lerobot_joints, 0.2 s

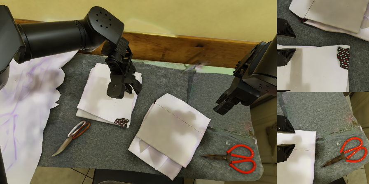R joints 35 -139 -41 -115 89 -68 -28, 366 -245 200, -4 2 -100, -90 42 4, 25. L joints 67 157 47 -79 -3 -45 -37, 439 63 82, -3 -26 -97, 10 96 -26, 25. Camera 157 12 758, 38 4 -92, 11 -99 0
{"right_j1.pos": 34.7, "right_j2.pos": -139.3, "right_j3.pos": -41.1, "right_j4.pos": -115.4, "right_j5.pos": 88.5, "right_j6.pos": -68.4, "right_j7.pos": -27.8, "right_grip.pos": 23, "left_j1.pos": 66.6, "left_j2.pos": 157.4, "left_j3.pos": 47.2, "left_j4.pos": -79.1, "left_j5.pos": -2.7, "left_j6.pos": -44.9, "left_j7.pos": -37.4, "left_grip.pos": 23}

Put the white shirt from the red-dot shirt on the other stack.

{"right_j1.pos": 34.7, "right_j2.pos": -139.3, "right_j3.pos": -41.1, "right_j4.pos": -115.4, "right_j5.pos": 88.5, "right_j6.pos": -68.4, "right_j7.pos": -27.8, "right_grip.pos": 24, "left_j1.pos": 71.4, "left_j2.pos": 162.8, "left_j3.pos": 53.0, "left_j4.pos": -76.8, "left_j5.pos": -7.1, "left_j6.pos": -52.3, "left_j7.pos": -36.9, "left_grip.pos": 24}
